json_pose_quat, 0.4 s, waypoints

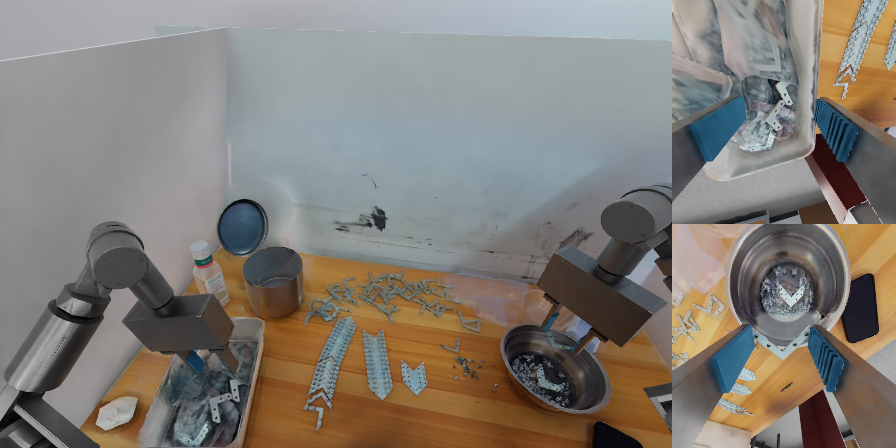R 408 -426 171, 1 0 -100, -88 -47 -1, 49. L 375 218 130, -3 -25 -97, -12 -96 25, 63. Base. Camera 53 0 691, 81 -1 -59, 0 -100 1
{"right": {"position": [0.408, -0.426, 0.171], "rotation": [0.002, -0.856, 0.516, -0.004], "gripper": 0.049}, "left": {"position": [0.375, 0.218, 0.130], "rotation": [0.128, 0.990, -0.061, -0.005], "gripper": 0.063}, "base": [0.000, 0.000, 0.000]}

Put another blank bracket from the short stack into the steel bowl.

{"right": {"position": [0.416, -0.447, 0.082], "rotation": [0.009, -0.856, 0.516, -0.001], "gripper": 0.007}}
